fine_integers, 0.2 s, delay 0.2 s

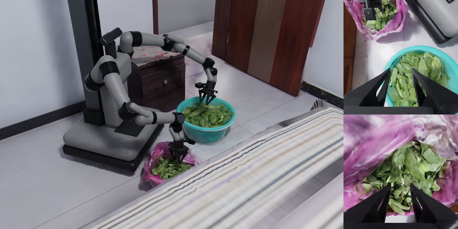R 422 -153 146, 2 -16 -99, 84 -53 10, 45. L 467 218 314, -18 -47 -86, -83 54 -12, 51. Camera 827 -1398 1346, -27 78 -56, 94 33 0
42203,-15315,14637,26169,14374,-944,4490,46659,21844,31369,12534,-23956,4857,5114

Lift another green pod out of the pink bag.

41966,-14178,13019,27123,12146,-1745,4548,46653,21846,31351,12537,-23951,4841,5206
